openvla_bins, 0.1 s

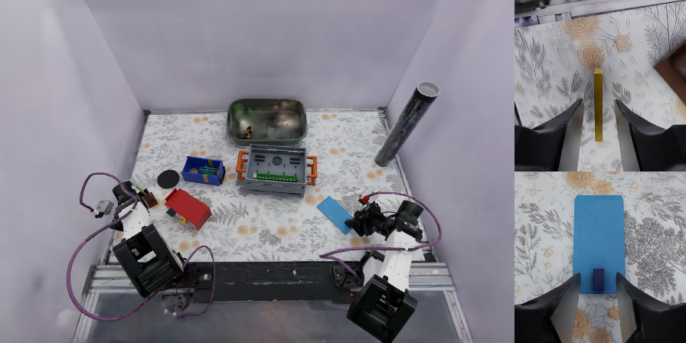R 336 162 965, -52 -26 81, 78 -54 33, 40. L -432 204 989, -54 40 74, 12 -83 54, 34. Camera 975, -1 -54 -84

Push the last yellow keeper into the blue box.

128 128 128 128 128 128 110 128 128 128 128 128 128 80
